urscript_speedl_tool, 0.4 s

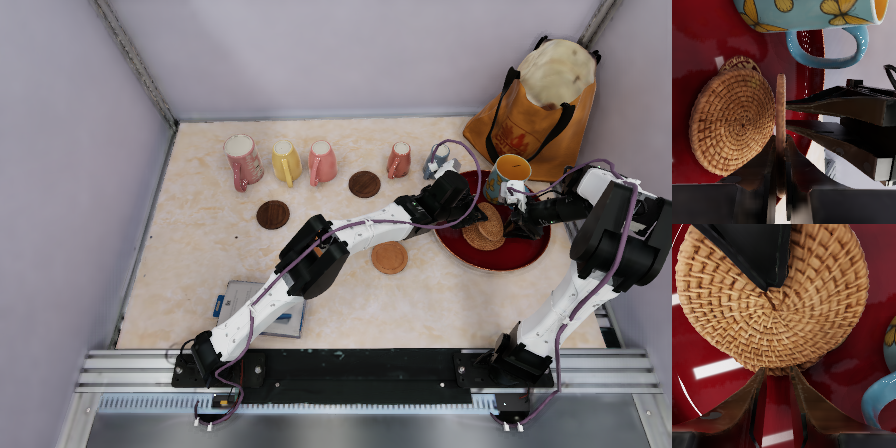R 397 821 431, -66 73 18, 27 0 96, 19. L 328 782 451, 79 47 40, 55 -82 -13, 6. Camera 855, -3 87 49, 100 4 0

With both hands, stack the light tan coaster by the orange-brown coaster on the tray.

speedl(in_tool([-0.003, 0.000, 0.000, 0.00, 0.00, 0.00]), a=5) # right
rq_move(201) # right
speedl(in_tool([-0.004, -0.017, 0.006, 0.00, 0.00, 0.00]), a=5) # left
rq_move(255) # left
